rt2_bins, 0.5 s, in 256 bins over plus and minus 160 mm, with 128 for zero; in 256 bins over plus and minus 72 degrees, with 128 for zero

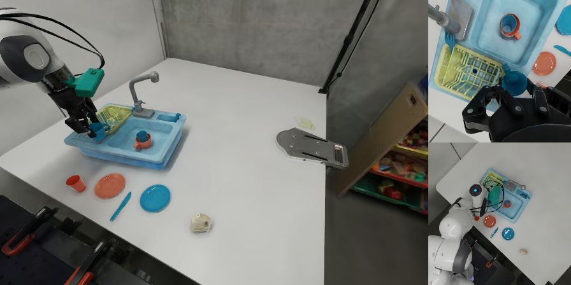R 478 209 146, 8 -10 -99, -84 -54 -1, 57. Camera 203 -357 563, 65 27 -71, 40 -92 1

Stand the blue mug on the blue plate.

0 103 33 109 129 129 83 207
